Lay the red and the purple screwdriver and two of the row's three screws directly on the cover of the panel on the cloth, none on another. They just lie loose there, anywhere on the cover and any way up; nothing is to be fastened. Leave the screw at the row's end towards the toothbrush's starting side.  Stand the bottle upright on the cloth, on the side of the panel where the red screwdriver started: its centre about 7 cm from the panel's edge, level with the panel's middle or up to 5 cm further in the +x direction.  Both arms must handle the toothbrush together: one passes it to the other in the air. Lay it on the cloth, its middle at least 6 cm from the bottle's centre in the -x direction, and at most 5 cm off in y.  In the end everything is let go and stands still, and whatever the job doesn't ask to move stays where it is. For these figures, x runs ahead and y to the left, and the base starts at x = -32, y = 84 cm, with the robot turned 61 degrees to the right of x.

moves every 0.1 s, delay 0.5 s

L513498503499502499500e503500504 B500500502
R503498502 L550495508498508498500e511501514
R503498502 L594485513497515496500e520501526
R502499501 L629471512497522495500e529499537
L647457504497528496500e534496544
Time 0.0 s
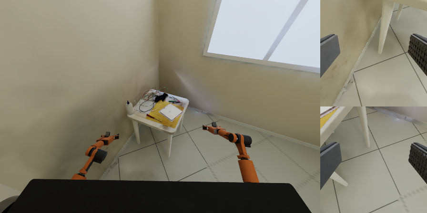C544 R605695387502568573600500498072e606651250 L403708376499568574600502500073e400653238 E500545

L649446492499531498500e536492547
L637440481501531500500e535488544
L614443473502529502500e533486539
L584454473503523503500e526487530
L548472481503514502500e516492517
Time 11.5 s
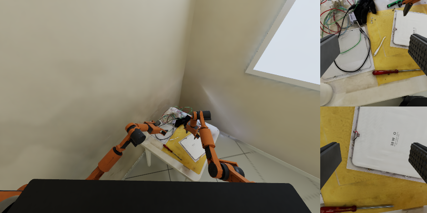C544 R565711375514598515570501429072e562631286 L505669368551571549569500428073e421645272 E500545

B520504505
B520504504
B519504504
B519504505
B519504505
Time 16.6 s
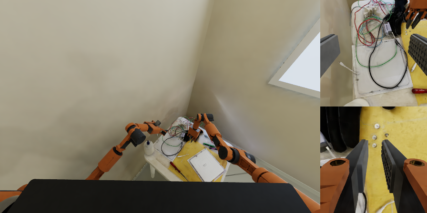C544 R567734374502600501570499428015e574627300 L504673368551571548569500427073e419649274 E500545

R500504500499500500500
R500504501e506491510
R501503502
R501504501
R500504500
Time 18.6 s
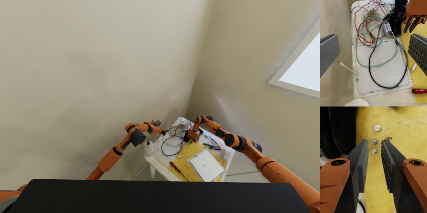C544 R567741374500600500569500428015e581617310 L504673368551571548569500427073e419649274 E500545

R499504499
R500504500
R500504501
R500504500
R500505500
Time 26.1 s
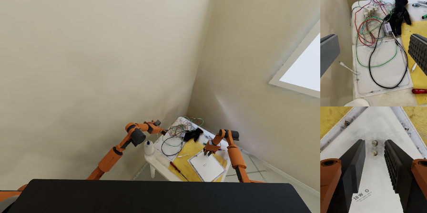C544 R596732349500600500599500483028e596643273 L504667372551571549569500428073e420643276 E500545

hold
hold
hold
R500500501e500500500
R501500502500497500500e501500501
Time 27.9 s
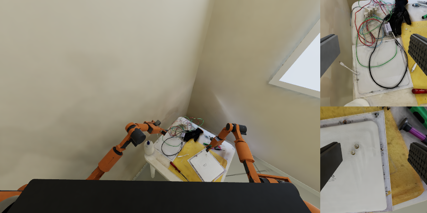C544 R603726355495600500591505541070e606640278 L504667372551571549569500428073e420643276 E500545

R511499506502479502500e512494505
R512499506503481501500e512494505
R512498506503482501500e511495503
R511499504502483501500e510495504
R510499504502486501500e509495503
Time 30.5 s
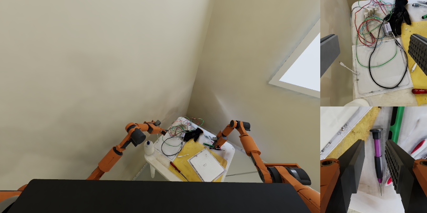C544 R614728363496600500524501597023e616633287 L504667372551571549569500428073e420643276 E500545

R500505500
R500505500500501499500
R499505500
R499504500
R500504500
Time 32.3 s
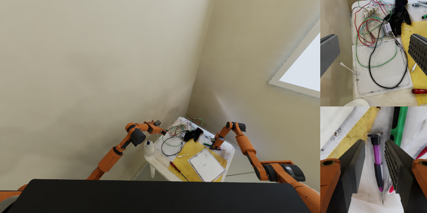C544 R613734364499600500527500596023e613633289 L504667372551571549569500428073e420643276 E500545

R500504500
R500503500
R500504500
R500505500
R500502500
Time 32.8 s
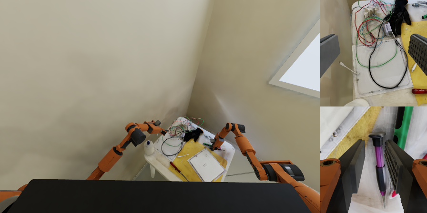C544 R613736363499600500527501596023e612632289 L504667372551571549569500428073e420643276 E500545

hold
hold
hold
R500501500500500500483
R500501500500500500483
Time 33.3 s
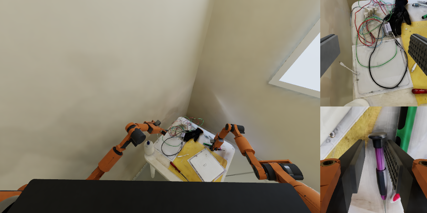C544 R613738363499600500527501596023e612632290 L504667372551571549569500428073e420643276 E500545

R500500500500500500491
R500500500500500500495
R500501500500500500495
R500501500500500500495
R498489498
R496478497
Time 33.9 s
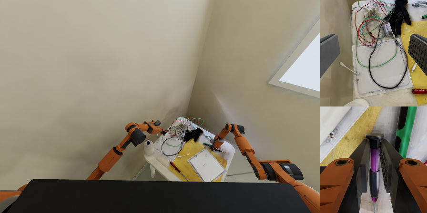C544 R613738363499600500527501596011e612632289 L504667372551571549569500428073e420643276 E500545

R493478494500501500490
R490481490500502500490
R494490493
R500499498
hold
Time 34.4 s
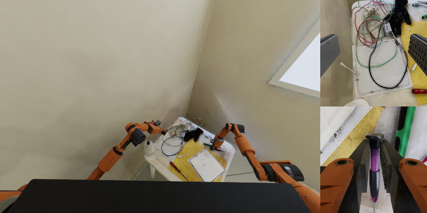C544 R613735363500600500527500596011e612633288 L504667372551571549569500428073e420643276 E500545

hold
hold
hold
R493501495500501499490e497504495
R476504481500504499490e490513482
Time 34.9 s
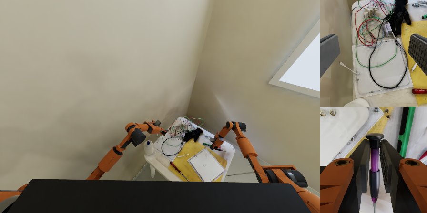C544 R610728361499600500528500596011e613636283 L504667372551571549569500428073e420643276 E500545

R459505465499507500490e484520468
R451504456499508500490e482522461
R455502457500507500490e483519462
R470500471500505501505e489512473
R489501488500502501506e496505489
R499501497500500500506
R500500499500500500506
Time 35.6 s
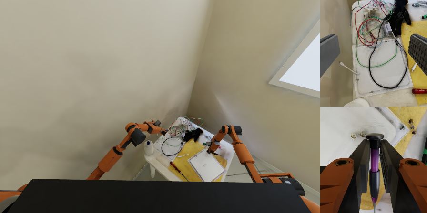C544 R598729351500600500537500593006e609640276 L504667372551571549569500428073e420643276 E500545

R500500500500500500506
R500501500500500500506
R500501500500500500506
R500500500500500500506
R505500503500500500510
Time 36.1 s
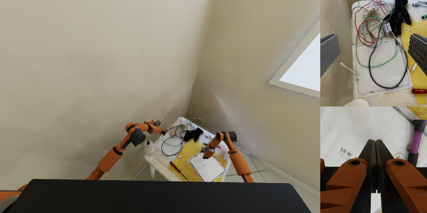C544 R587729341499600500542501591000e604645266 L504667372551571549569500428073e420643276 E500545

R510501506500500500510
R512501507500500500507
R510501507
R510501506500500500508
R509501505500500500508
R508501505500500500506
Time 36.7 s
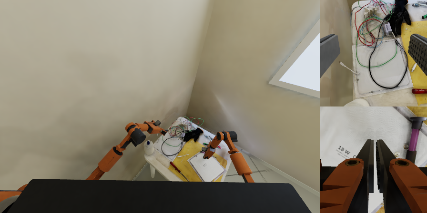C544 R588729341500600500542501591005e605645266 L504667372551571549569500428073e420643276 E500545

R507500504
R506500504
R505501504
R504501503
R504500502500500500509
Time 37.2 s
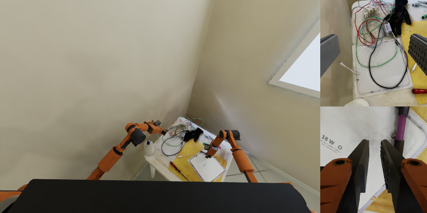C544 R594730344500600499542501591013e607644269 L504667372551571549569500428073e420643276 E500545

R504500502500500500509
R504501502500500500507
R504501503
R504501503
R504500503
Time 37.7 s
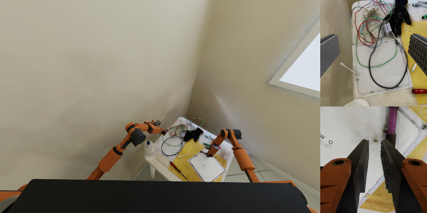C544 R597730346500600499542501591014e608643270 L504667372551571549569500428073e420643276 E500545

R504500502
R504501502
R504501503
R504500503
R504500502
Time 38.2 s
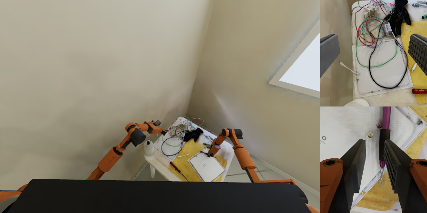C544 R599730347500600499542501591021e609642271 L504667372551571549569500428073e420643276 E500545

R502500502
R501501501
hold
hold
hold
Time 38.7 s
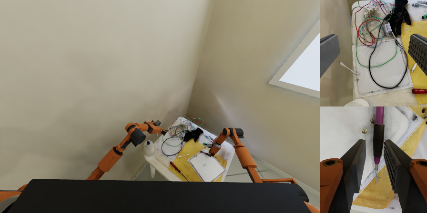C544 R601730348500600499542501591021e610642272 L504667372551571549569500428073e420643276 E500545

R500505501499502497500
R499509502498504494500
R498510502498503496505
R498509501499501498505
R499508501
R500507500
R500504500500500500482
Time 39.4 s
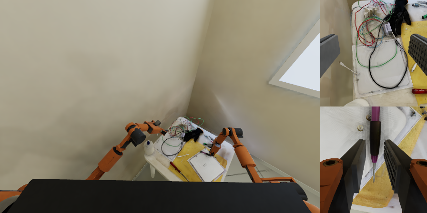C544 R602732349502600498544501590021e609641274 L504667372551571549569500428073e420643276 E500545

R500501500500500500482
R500500500500500500490
R500501500500500500493
R500501500500500500493
R500500500500500500493
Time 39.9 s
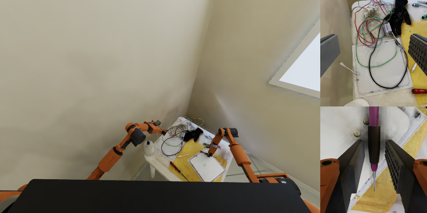C544 R601736349505600497546500589020e607641276 L504667372551571549569500428073e420643276 E500545

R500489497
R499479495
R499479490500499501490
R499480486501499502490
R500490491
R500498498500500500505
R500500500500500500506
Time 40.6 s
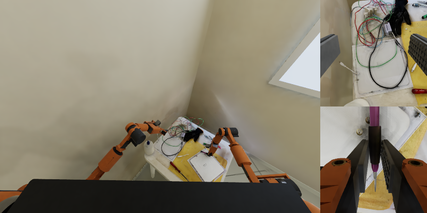C544 R601733349506600497546500589014e607641275 L504667372551571549569500428073e420643276 E500545

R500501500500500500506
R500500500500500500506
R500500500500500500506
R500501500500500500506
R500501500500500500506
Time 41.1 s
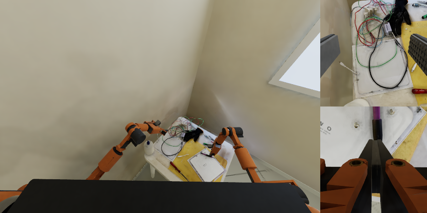C544 R601726345504600498545500589000e610642271 L504667372551571549569500428073e420643276 E500545

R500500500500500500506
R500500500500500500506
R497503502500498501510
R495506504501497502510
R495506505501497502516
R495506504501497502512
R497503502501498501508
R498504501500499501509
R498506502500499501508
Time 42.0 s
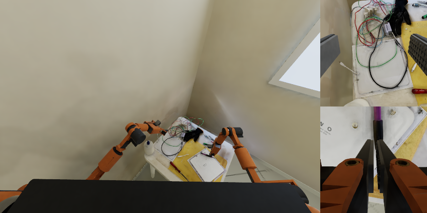C544 R600727345503600498543500590005e610642271 L504667372551571549569500428073e420643276 E500545

R498506502500499501506
R498505501
R499504501
R500505501
R500505500500499500500
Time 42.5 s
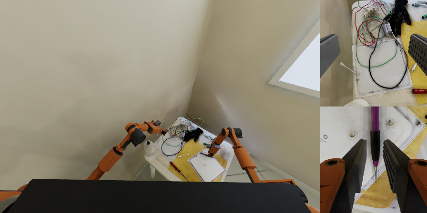C544 R599729347501600499540500592021e609642271 L504667372551571549569500428073e420643276 E500545

R500504500
R500505501
R499505500
R499505500
R500503500
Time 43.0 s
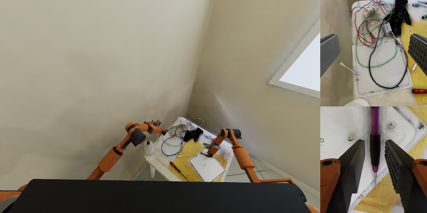C544 R598732347500600499539501592023e609642272 L504667372551571549569500428073e420643276 E500545

R500503500
R500504501
R500505500
R500505500
R500503500
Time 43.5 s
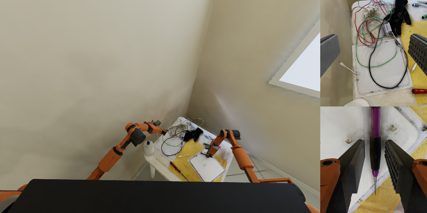C544 R598734347500600499539501592023e608642272 L504667372551571549569500428073e420643276 E500545

hold
hold
hold
R500500500501500500483
R500500500501500500483
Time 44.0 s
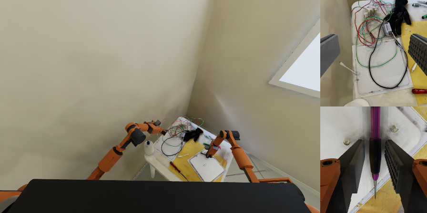C544 R598736348500600499539501592023e608642272 L504667372551571549569500428073e420643276 E500545

R500500499500500500490
R500500500500500500493
R500500500500500500493
R500500500500500500493
R500496499500501500490
R501491498500503500490
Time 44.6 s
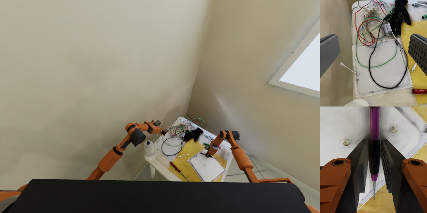C544 R598736348500600500539500592014e608642272 L504667372551571549569500428073e420643276 E500545

R504492494500508500490
R506496490500512500490
R504499493500507500490
R504501493500506500490
R505500491500510500490
R505500491500510500490
R503501495500505500490
